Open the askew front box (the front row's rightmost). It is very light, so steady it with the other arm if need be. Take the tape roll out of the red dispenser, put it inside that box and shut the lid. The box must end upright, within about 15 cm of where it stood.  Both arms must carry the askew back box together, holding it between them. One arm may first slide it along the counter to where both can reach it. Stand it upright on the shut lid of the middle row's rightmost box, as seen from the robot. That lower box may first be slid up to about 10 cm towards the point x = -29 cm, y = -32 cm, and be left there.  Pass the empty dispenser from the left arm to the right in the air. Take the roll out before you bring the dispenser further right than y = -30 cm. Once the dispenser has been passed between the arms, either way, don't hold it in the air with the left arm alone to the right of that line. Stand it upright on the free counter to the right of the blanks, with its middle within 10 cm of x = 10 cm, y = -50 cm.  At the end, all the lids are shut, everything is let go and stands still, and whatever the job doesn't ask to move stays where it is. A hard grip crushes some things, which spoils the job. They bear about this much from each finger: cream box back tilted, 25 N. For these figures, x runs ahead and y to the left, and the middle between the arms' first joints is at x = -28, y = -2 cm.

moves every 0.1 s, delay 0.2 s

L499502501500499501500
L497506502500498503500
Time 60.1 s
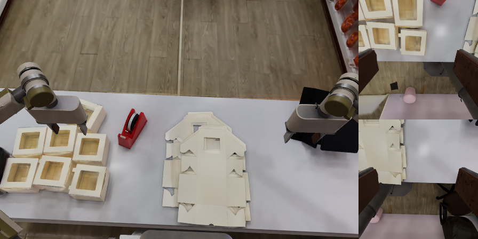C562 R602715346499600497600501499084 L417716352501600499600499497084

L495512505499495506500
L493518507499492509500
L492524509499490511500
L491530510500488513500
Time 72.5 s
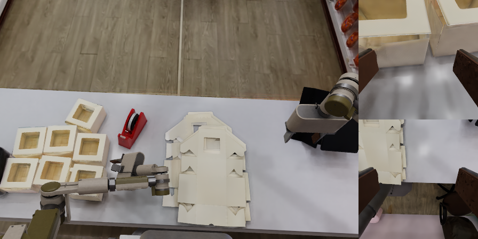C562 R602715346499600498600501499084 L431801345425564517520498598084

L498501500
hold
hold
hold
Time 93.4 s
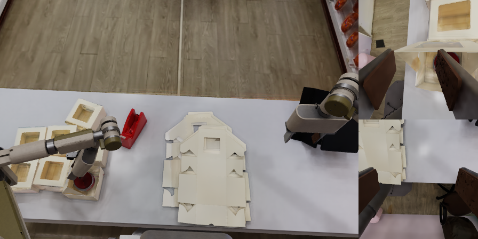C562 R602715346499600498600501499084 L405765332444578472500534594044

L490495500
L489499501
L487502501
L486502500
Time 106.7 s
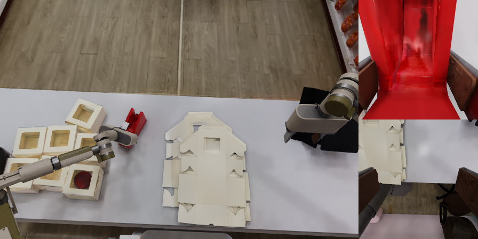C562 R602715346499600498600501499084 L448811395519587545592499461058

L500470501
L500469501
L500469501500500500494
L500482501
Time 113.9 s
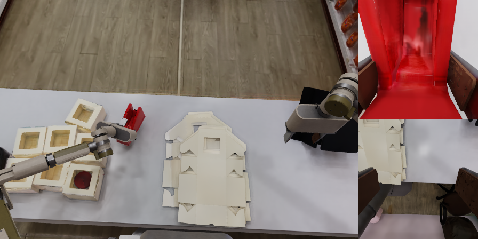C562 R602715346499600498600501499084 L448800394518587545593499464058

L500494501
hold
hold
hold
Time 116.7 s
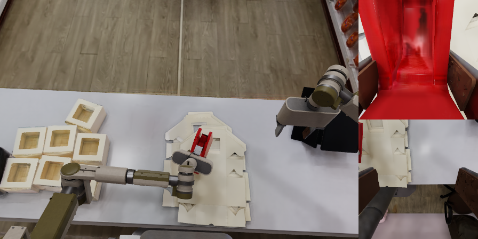C562 R594719354498600494600502492084 L525787357518587545593500462058

R423554528492510501500
R418559519492510500500
R418561509492510500500
R424558500493509500500
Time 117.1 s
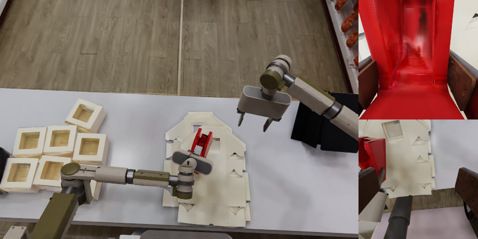C562 R566738369494599486597503477084 L525787357518587545593500462058

R434550493494507500500
R449538490495505500500
R469523492497503500500
R488509496
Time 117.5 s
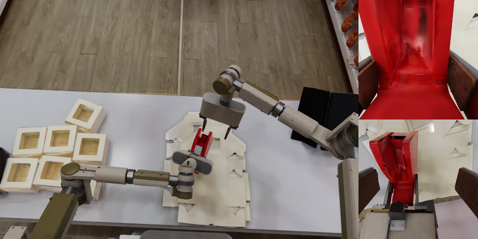C562 R537760371491597478593501464084 L525787357518587545593500462058

R497502499
hold
hold
hold
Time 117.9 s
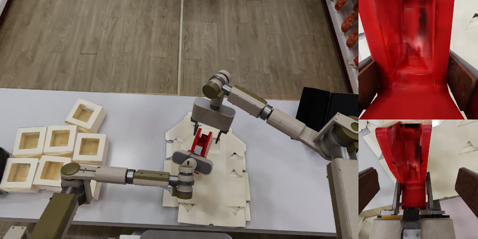C562 R532765370490597476593500462084 L525787357518587545593500462058

R498506500
R496511499500499500500
R495513498
R497509499
R498509499
R497512498500499500500
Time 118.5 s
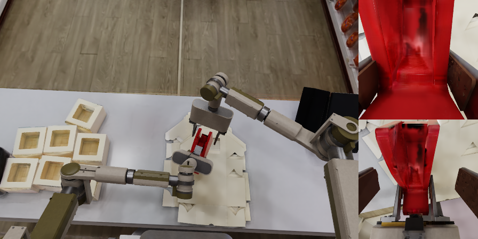C562 R530768370491597476593500463084 L525787357518587545593500462058

R496514497
R496511498
R498511498
R498513497500499500500
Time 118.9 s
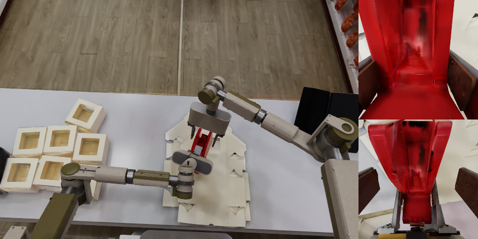C562 R529773369491597476593500463084 L525787357518587545593500462058

R498514496
R498510497
R499510497
R499513497
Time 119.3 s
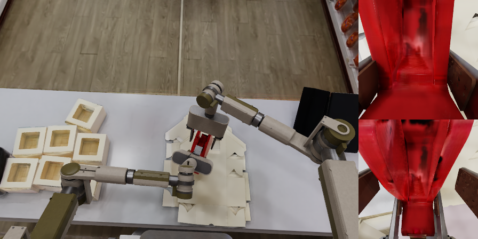C562 R528778369491597476593500464084 L525787357518587545593500462058

R499513497
R499509497
R499507497
R500504498500500500460
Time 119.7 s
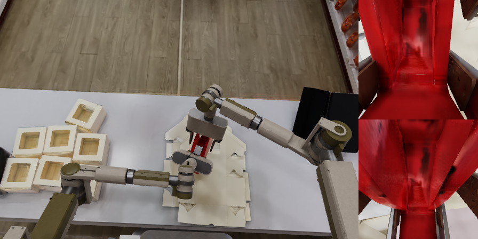C562 R528782368491597476593500464084 L525787357518587545593500462058

R500502499500500500460
R500500500500500500476
R500500500500500500483
R500500500500500500483
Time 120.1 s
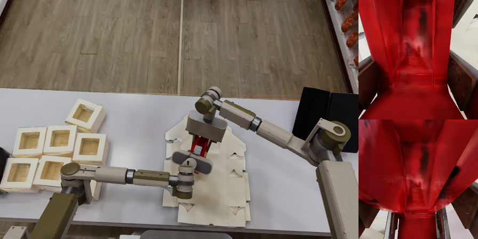C562 R528784367491597476593500464058 L524787357518587546593500464058

R500500500500500500483
L500500500500500500527
L500499500500500500527
L500500500500499500514
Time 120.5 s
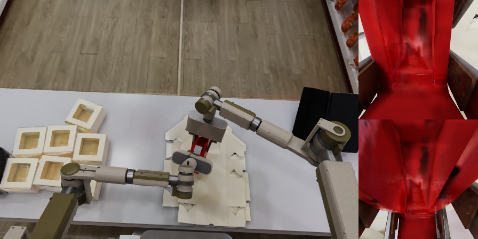C562 R528784367491597476593500464058 L525787357518587546593500463064

hold
hold
hold
L499495497
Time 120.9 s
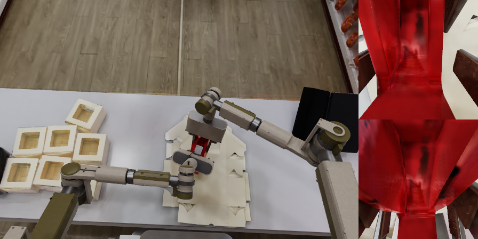C562 R528784367491597476593500464058 L525786357519587546593500462084

L498489494
L498487494
L499492496
L498492496
L497490494
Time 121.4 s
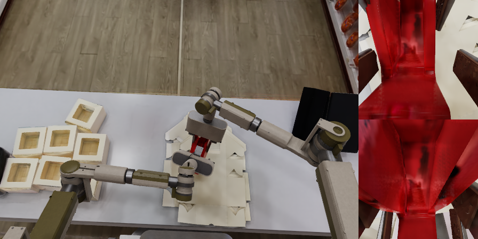C562 R528784367491597476593500464058 L525782355519587546592500462084

L498488494
L498487494
L498487494
R500498500 L498488494
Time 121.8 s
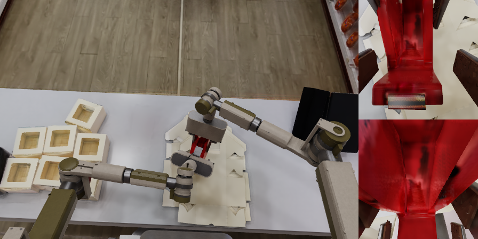C562 R528784367491597476593500464058 L524778352519587546592500462084

R500497500 L498488493
R500496500 L497488493
R500496500 L498487494
R500496500 L498487494
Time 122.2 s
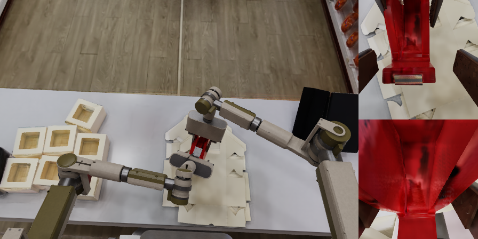C562 R527784367491597477593500464058 L523773349519587546592500462084

R500496500 L498487494
R500496500 L498489495
R500486500 L495477488
R500475500 L493465481
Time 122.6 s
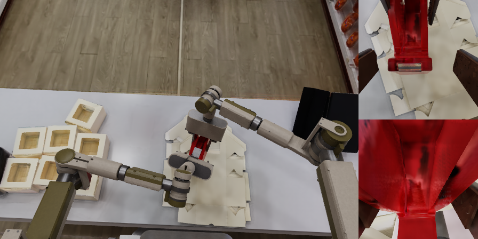C562 R527782367491597477593500464058 L522768347519587546592500462084

R500473502 L494466484
R501475502 L495473488
R500486501 L498486494
R500495501 L500496499
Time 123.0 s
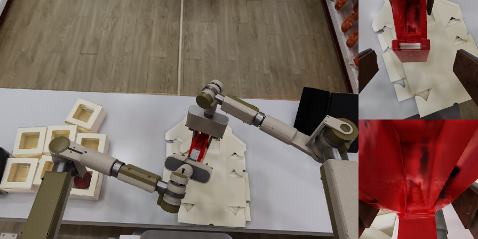C562 R527773367491597476593500464058 L519756340519587546593500462084

hold
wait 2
R505503501
R520509504500500501490
R539518508
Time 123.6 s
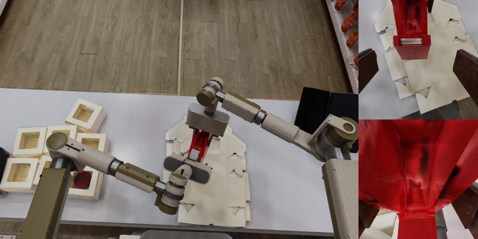C562 R528770367491597477593500464058 L519753340519587546592500462084

R559526509500500502490
R575532507
R588537501499500501490
R596540492
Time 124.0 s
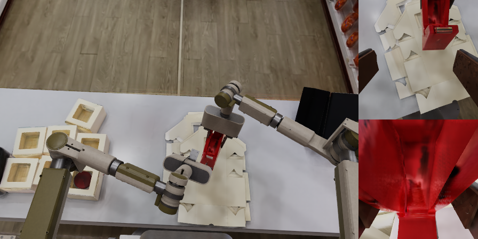C562 R546779369489597477594502465058 L519753340519587546592500462084

R601540483500499500490
R602538475
R598534466499500499490
R590528461499499498490
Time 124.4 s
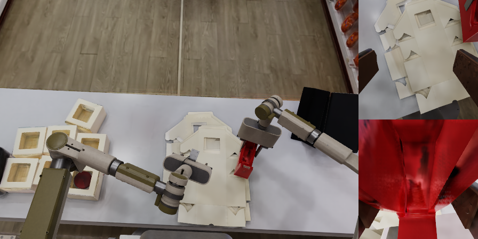C562 R585795364488597477594503467058 L519753340519587546592500462084

R578522461
R564516463500499498490
R548510470
R528506481
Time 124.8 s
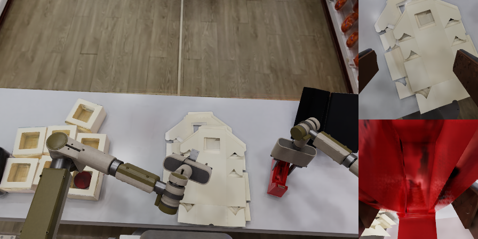C562 R619805347491597476595501469058 L519753340519587546592500462084

R511502493
R502501498
R500500500
hold
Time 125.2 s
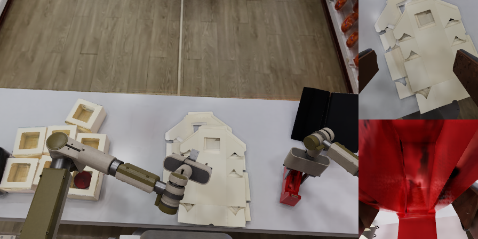C562 R629807340492597476595500469058 L519753340519587546592500462084

hold
R500501500
R500502500
R500503500
R500503500
hold
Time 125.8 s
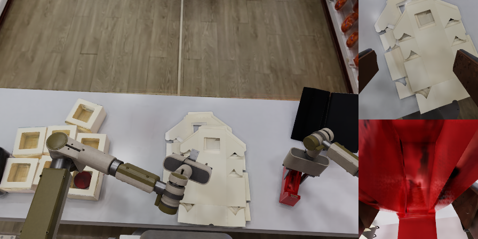C562 R629808340492597476595501470058 L519753340519587546592500462084

R500501499
R500502500
R500503500
R500503500
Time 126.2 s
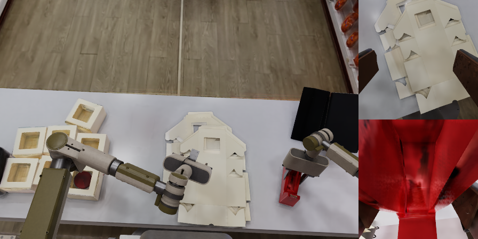C562 R629809340492597476595501470058 L519753340519587546592500462084

R500502500
R500502500
R500500500
R500500500
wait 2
R500500500500500500527
R500500500500500500527
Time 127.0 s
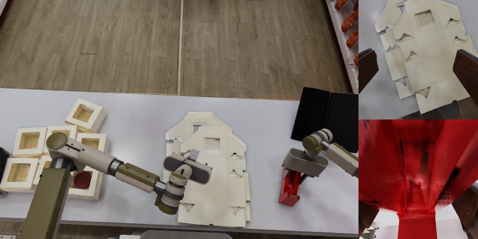C562 R629809340492597476595501470058 L519753340519587546592500462084

R500500500500500500513
hold
hold
hold
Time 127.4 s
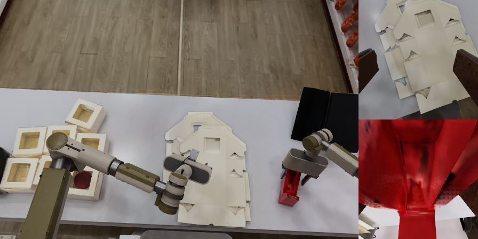C562 R629809340492597476595501470084 L519753340519587546592500462084

R501488503
R502476506
R501466511
R499461512501499500500
R490458514504497500500
R482458515506495499500
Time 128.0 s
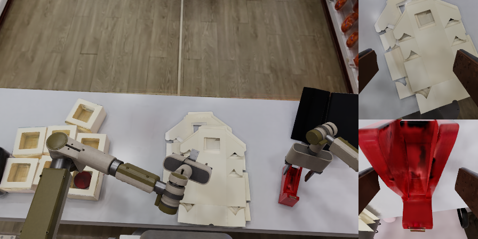C562 R629799343492597476595500470084 L519753340519587546592500462084

R475459516507493499500
R471460517508492499500
R469460516508492499500
R468461516508492499500
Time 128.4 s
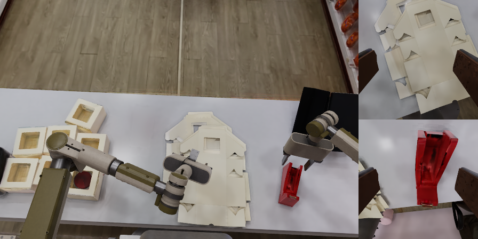C562 R622782349495598483598501478084 L519753340519587546592500462084

R468461516509492499500
R468460515509492499500
R475467513507493500500
R480474511505495500500
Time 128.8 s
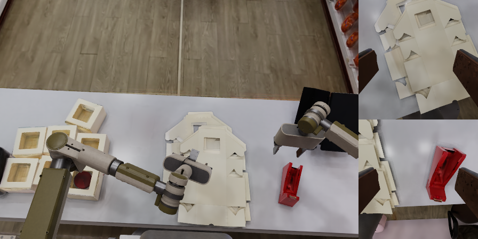C562 R609766356498600495599501489084 L519753340519587546592500462084

R489487505503498499500
R496496501
hold
hold
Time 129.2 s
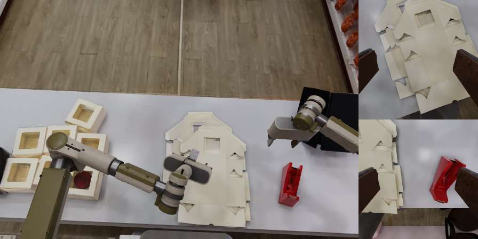C562 R602757360499600501600501495084 L519753340519587546592500462084

hold
L497502505499498500500
L488510517496495501500
L474521533492490502500
L459529547488485503500
L445535558484480502500
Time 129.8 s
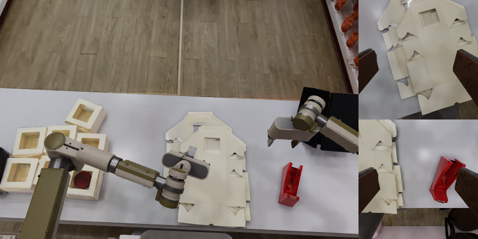C562 R602757360500600501600501495084 L515756345515589543594500467084

L431538565482476500500
L418539567482473497500
L406537567483469494500
L394533565484466490500
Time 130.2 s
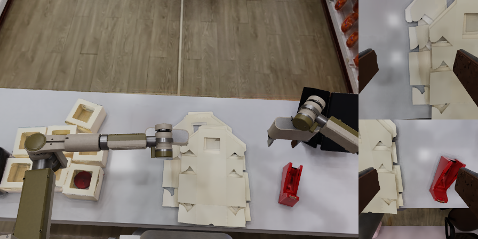C562 R602757360500600501600501495084 L492772370504597523600497496084

L385528562487465487500
L377522557491464486500
L373516550495464486500
L372510542499465487500
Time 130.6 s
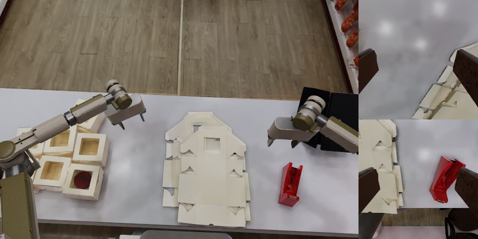C562 R602757360500600501600501495084 L449785398513599505588487545084

L375504533502468488500
L385500523504472490500
L400498514505476493500
L424497507504482495500
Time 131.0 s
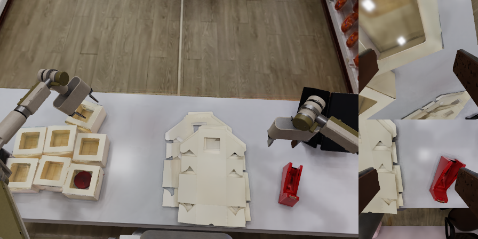C562 R602757360500600501600501495084 L399788416528595514553473580084

L455498502502490497500
L483499501501496499500
L497500500
hold
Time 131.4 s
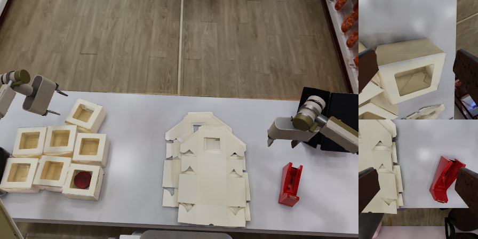C562 R602757360500600501600501495084 L372787420530592524533466588084

hold
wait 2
L500508501
L500523502500499500500
L501527502
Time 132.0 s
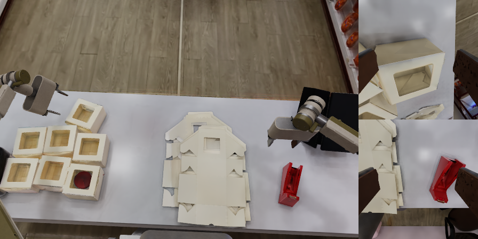C562 R602757360500600501600501495084 L372788420530592525532466588084

L502515500
L501503500
hold
hold
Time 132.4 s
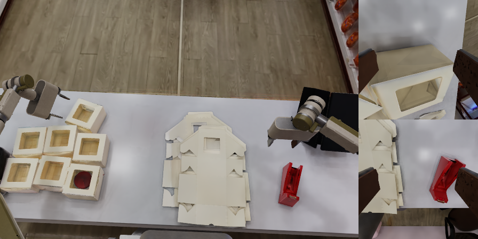C562 R602757360500600501600501495084 L372796420529592525531466589084

hold
L502506500500499501492
L504511500501499502492
L506514500501500503500
L504510499
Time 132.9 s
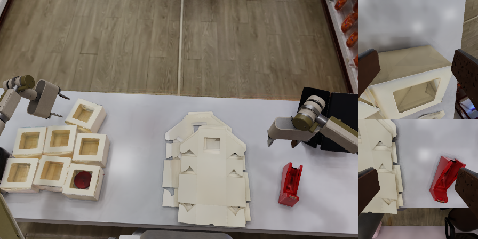C562 R602757360500600501600501495084 L372796421528592526531466589079

L502510499
L501512500
L502514499
L502513499
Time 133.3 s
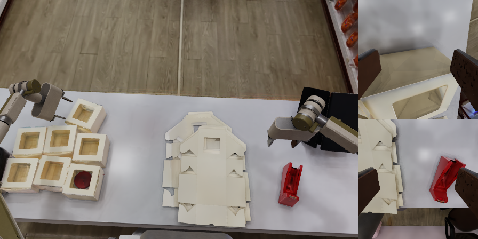C562 R602757360500600501600501495084 L373801421526593526532466589077

L506508498
L510504497
L513502498499500499500
L514501499499501498500
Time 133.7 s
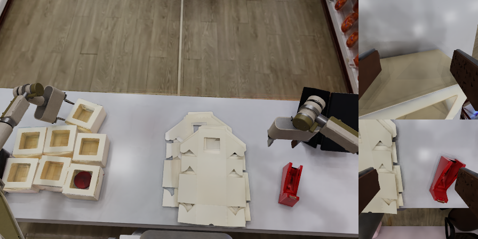C562 R602757360500600501600501495084 L376805421526593526532466588077

L514500500499501497500
L511500500
L511500500499501498500
L513500500499501497500
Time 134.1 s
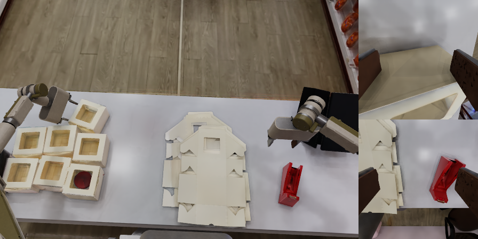C562 R602757360500600501600501495084 L381806420529592525531466589077

L515500501499501497500
L511501500
L512501500499501498500
L513500500
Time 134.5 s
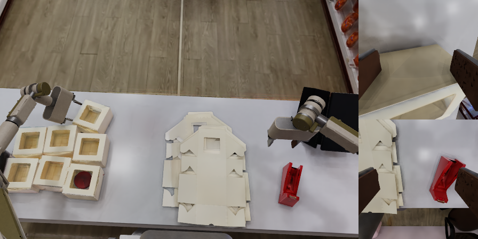C562 R602757360500600501600501495084 L386806420532592523531466589077

L515500501498501499500
L511500500
L511500499498498500500
L512500496497496501500
